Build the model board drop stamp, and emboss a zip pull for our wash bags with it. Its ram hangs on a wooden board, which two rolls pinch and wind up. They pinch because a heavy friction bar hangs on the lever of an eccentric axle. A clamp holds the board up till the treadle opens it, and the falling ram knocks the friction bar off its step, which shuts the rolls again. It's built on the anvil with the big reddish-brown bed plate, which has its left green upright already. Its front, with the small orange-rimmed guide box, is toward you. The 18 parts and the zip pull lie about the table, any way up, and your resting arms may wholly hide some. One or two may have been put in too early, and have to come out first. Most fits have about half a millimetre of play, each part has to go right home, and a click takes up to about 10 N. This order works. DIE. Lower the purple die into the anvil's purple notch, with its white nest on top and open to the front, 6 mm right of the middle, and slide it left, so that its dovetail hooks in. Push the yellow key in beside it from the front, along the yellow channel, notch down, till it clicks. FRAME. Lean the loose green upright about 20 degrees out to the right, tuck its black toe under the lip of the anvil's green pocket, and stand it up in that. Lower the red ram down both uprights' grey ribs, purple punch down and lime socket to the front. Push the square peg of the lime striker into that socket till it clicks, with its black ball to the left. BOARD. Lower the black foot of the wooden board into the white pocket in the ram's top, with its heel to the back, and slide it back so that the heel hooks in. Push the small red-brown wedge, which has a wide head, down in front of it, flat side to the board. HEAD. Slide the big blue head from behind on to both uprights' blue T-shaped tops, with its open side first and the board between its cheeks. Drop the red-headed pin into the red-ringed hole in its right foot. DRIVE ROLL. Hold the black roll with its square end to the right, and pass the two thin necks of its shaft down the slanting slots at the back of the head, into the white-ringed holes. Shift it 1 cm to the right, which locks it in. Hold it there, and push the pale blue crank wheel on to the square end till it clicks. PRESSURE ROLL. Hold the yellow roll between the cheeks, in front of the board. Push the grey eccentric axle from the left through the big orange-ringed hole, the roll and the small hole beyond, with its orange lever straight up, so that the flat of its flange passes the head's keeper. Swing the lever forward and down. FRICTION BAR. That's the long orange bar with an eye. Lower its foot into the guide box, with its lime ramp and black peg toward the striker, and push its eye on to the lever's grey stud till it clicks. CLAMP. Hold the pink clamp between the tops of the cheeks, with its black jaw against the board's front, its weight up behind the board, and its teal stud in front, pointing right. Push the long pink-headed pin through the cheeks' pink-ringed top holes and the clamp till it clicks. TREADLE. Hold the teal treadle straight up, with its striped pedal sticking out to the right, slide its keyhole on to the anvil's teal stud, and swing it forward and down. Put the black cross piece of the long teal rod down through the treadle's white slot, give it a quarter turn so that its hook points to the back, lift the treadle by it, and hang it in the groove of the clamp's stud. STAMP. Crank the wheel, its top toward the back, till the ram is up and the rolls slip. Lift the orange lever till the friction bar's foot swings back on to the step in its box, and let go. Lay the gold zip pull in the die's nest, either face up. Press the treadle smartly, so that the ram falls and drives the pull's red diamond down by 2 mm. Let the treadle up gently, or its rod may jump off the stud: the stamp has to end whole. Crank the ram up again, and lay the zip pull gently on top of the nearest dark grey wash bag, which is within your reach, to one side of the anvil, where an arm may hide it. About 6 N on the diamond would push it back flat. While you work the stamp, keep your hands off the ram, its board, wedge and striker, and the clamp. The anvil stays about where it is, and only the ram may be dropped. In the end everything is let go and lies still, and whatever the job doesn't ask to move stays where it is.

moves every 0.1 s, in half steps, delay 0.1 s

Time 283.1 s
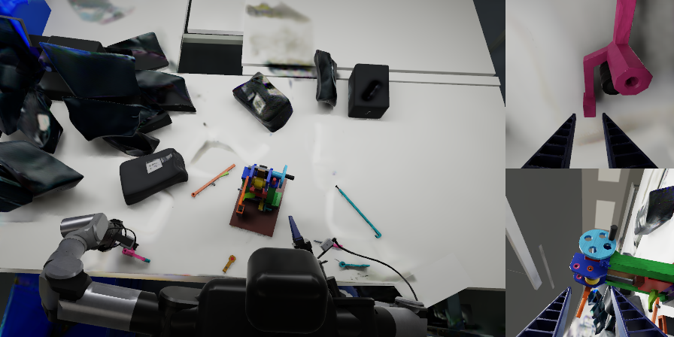C568 R536765316474477594507596526050e617754233 L372821306503600500462501408035e388705258

L498506499500500500464
L497502501500500500464
L498500499500500500478
L500500500500500500486
